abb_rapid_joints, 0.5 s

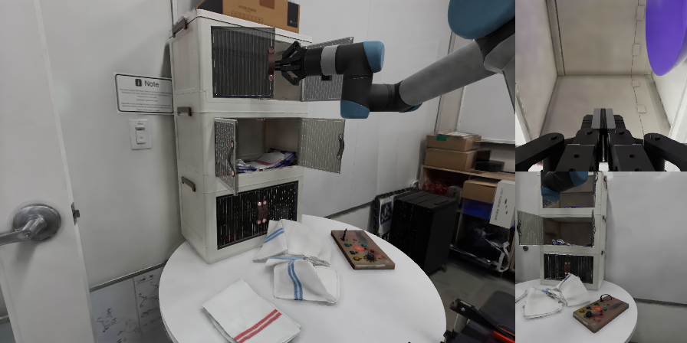R joints -205 -65 81 -196 -42 90, 790 -22 677, 92 39 0, 0 0 -100, 1. Camera 130 501 538, 80 -55 -23, -57 -82 1
MoveAbsJ [-205.4,-64.6,80.7,-196.2,-41.6,90.3], vmax, fine, tool0;
g_MoveTo 1.1;

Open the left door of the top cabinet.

MoveAbsJ [-204.5,-69.3,87.3,-198.2,-42.5,90.2], vmax, fine, tool0;
g_MoveTo 0.0;
